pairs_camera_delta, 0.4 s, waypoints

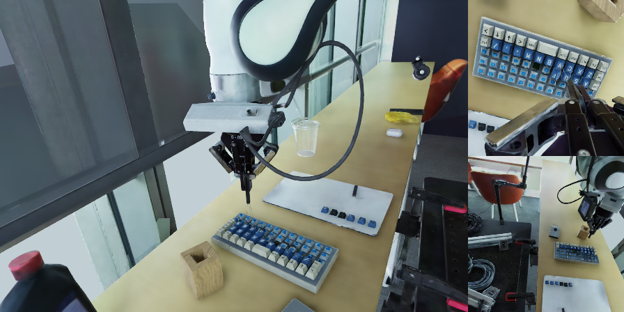R 25 54 558, 9 90 42, -94 -6 34, 8. Camera 450, -9 -91 -41

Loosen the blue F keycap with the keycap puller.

position x=-39 y=+1 z=-36 rotation rx=-4.2 ry=-30.4 rz=-13.7 grip=-8
